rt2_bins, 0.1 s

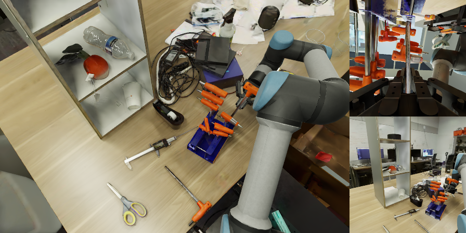R 444 -279 176, -23 97 4, -97 -22 -13, 9. Camera 214 228 1048, 36 -28 -89, -64 -76 -2

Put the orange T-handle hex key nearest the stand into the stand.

0 128 128 127 128 128 128 255
